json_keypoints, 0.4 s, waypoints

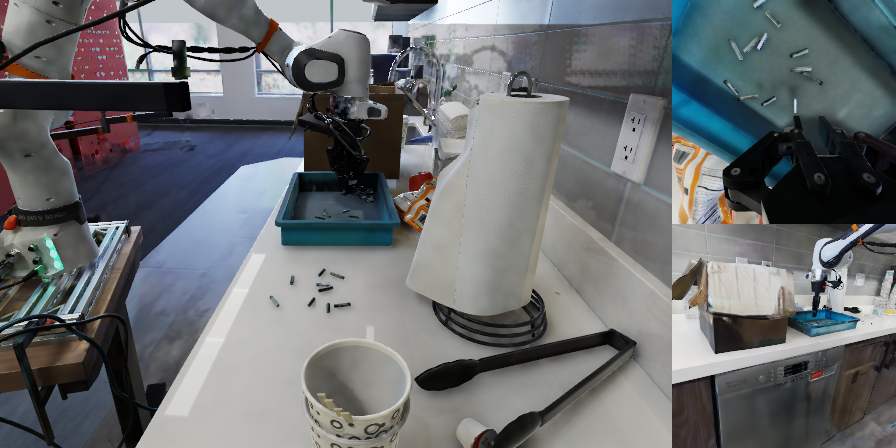R 649 -34 64, -3 1 -100, -39 92 2, 26. Camera 383 -968 380, 23 89 -39, 97 -25 0
{"arm": {"points": [652.1, -34.3, 184.1, 657.8, -55.0, 63.7, 639.9, -12.2, 64.5]}}

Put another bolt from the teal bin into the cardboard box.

{"arm": {"points": [651.0, -47.0, 142.0, 659.1, -67.0, 21.7, 640.6, -25.1, 22.2]}}
